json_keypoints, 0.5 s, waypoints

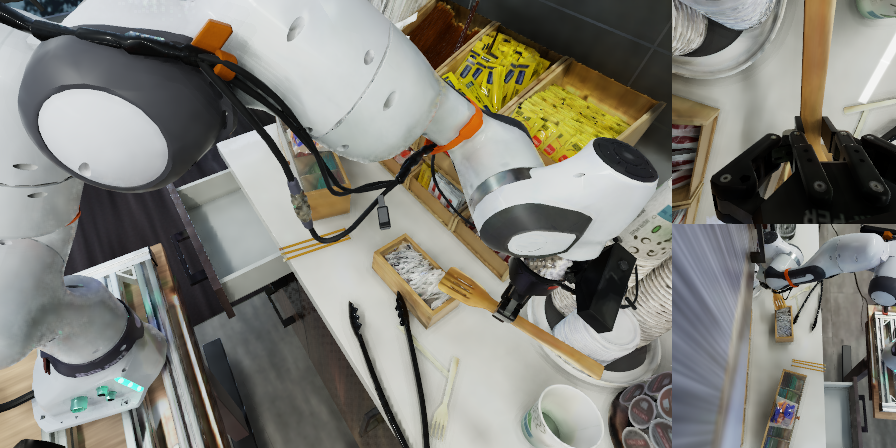R 620 -274 111, -1 0 -100, -92 -39 1, 25. Camera 226 -392 708, 29 55 -78, 88 -47 0
{"arm": {"points": [621.4, -273.5, 230.8, 640.7, -265.1, 110.5, 599.5, -282.3, 111.0]}}

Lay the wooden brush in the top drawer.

{"arm": {"points": [492.8, -66.3, 245.9, 501.6, -64.1, 125.8, 482.0, -68.7, 126.0]}}
